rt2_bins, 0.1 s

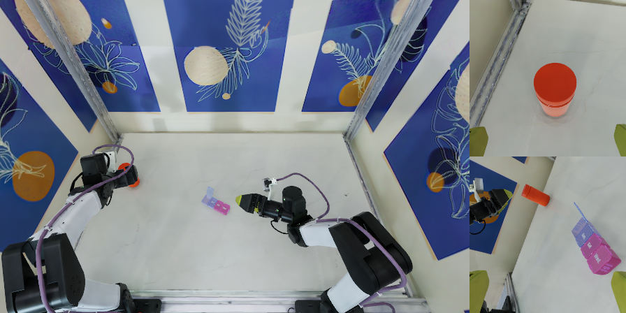R 316 -50 130, 40 89 -22, 35 -38 -86, 89. L 413 410 159, 73 21 -65, 26 -97 -2, 89. Camera -73 -30 860, 63 1 -78, 0 -100 -1

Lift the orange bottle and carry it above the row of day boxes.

0 127 125 132 139 137 124 6 128 128 128 128 128 128 9
